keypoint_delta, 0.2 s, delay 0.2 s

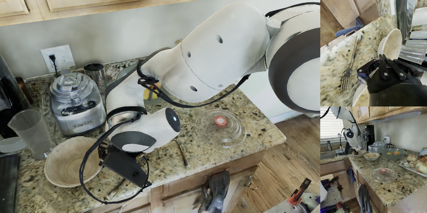R -193 670 415, -66 74 9, -73 -67 16, 8. Camera 741, 0 69 72, 100 0 0

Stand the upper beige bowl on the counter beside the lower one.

R497508496504504502497498502
